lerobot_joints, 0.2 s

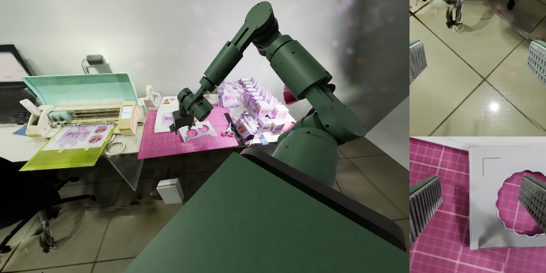R joints 24 65 122 102 68 -45 -67, 586 -407 38, 42 -21 -88, -43 -90 1, 69. L joints -79 -88 105 -100 18 46 -21, 605 435 -214, 72 2 -69, 0 -100 -3, 85. Torso joints 0. Base. Head -49 46. Camera 92 -42 581, 47 -53 -70, -76 -65 -1
{"right_j1.pos": 23.5, "right_j2.pos": 65.4, "right_j3.pos": 121.6, "right_j4.pos": 101.7, "right_j5.pos": 68.2, "right_j6.pos": -45.4, "right_j7.pos": -67.1, "right_grip.pos": 81, "left_j1.pos": -79.1, "left_j2.pos": -88.3, "left_j3.pos": 104.7, "left_j4.pos": -100.2, "left_j5.pos": 17.8, "left_j6.pos": 45.7, "left_j7.pos": -21.2, "left_grip.pos": 100, "t1.pos": 0.1, "forward.pos": 0.0, "left.pos": 0.0, "turn_left.pos": 0.0, "pan.pos": -48.8, "tilt.pos": 45.7}

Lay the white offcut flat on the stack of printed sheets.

{"right_j1.pos": 23.5, "right_j2.pos": 65.3, "right_j3.pos": 121.1, "right_j4.pos": 102.3, "right_j5.pos": 67.3, "right_j6.pos": -45.3, "right_j7.pos": -66.1, "right_grip.pos": 83, "left_j1.pos": -79.1, "left_j2.pos": -88.3, "left_j3.pos": 104.7, "left_j4.pos": -100.2, "left_j5.pos": 17.8, "left_j6.pos": 45.7, "left_j7.pos": -21.2, "left_grip.pos": 100, "t1.pos": 0.1, "forward.pos": -0.1, "left.pos": 0.0, "turn_left.pos": 0.0, "pan.pos": -48.8, "tilt.pos": 45.7}
